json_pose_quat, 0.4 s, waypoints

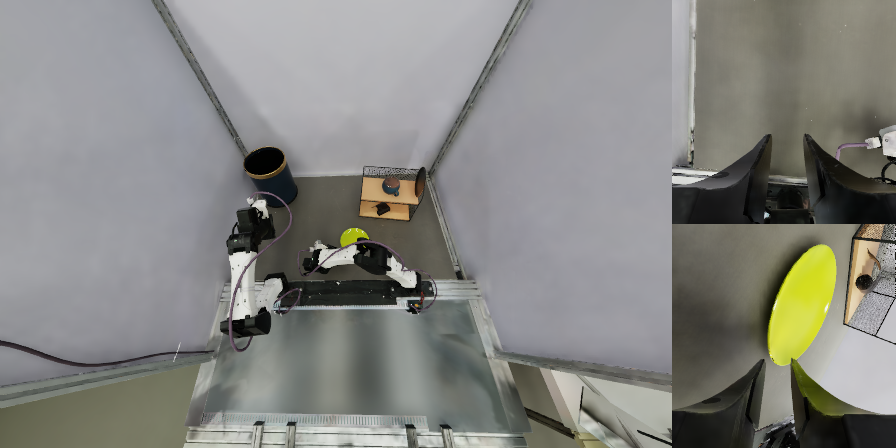R 179 6 44, 72 -33 -61, 50 -37 79, 26. L 209 330 247, 70 7 -71, 9 -100 -1, 32. Camera -171 8 962, 49 4 -87, 0 -100 -4
{"right": {"position": [0.179, 0.006, 0.044], "rotation": [0.356, 0.784, 0.436, 0.262], "gripper": 0.026}, "left": {"position": [0.209, 0.330, 0.247], "rotation": [0.020, -0.924, -0.039, -0.379], "gripper": 0.032}}

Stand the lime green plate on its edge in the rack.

{"right": {"position": [0.168, 0.004, 0.038], "rotation": [0.374, 0.768, 0.467, 0.228]}, "left": {"gripper": 0.031}}
